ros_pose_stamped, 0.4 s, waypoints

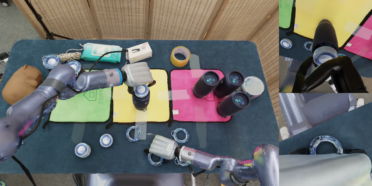R 247 -94 11, -44 17 -88, 39 92 -1, 79, tips -11 84 132, -20 148 143, -27 81 91, -40 84 74, -56 80 64. L 496 -17 205, -33 -17 -93, 44 -90 0, 58, tips 19 87 127, 35 134 144, 34 79 85, 49 83 74, 61 81 59. Camera 229 -18 865, 35 1 -94, 3 -100 0
right_pose: {position: {x: 0.2468, y: -0.0939, z: 0.0114}, orientation: {x: -0.193, y: -0.951, z: -0.042, w: 0.238}}
right_gripper: {position: 0.0789}
right_thumb: {thumb_x: -0.0105, thumb_y: 0.0837, thumb_z: 0.1316}
right_index: {index_x: -0.0196, index_y: 0.1477, index_z: 0.1427}
right_middle: {middle_x: -0.0265, middle_y: 0.0811, middle_z: 0.0906}
right_ring: {ring_x: -0.0399, ring_y: 0.0836, ring_z: 0.0744}
right_little: {little_x: -0.0559, little_y: 0.0796, little_z: 0.0645}
left_pose: {position: {x: 0.4961, y: -0.0174, z: 0.2051}, orientation: {x: 0.957, y: 0.219, z: -0.184, w: 0.044}}
left_gripper: {position: 0.0577}
left_thumb: {thumb_x: 0.0191, thumb_y: 0.0874, thumb_z: 0.1268}
left_index: {index_x: 0.0352, index_y: 0.1344, index_z: 0.1437}
left_middle: {middle_x: 0.0339, middle_y: 0.0788, middle_z: 0.0849}
left_ring: {ring_x: 0.0489, ring_y: 0.0826, ring_z: 0.0744}
left_little: {little_x: 0.0611, little_y: 0.0813, little_z: 0.0590}

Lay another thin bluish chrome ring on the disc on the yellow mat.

right_pose: {position: {x: 0.2470, y: -0.0940, z: 0.0115}, orientation: {x: -0.193, y: -0.951, z: -0.041, w: 0.237}}
right_gripper: {position: 0.0679}
right_thumb: {thumb_x: -0.0102, thumb_y: 0.0857, thumb_z: 0.1301}
right_index: {index_x: -0.0199, index_y: 0.1448, index_z: 0.1429}
left_pose: {position: {x: 0.4956, y: -0.0166, z: 0.1914}, orientation: {x: 0.957, y: 0.219, z: -0.186, w: 0.044}}
left_gripper: {position: 0.0401}
left_thumb: {thumb_x: 0.0192, thumb_y: 0.0871, thumb_z: 0.1271}
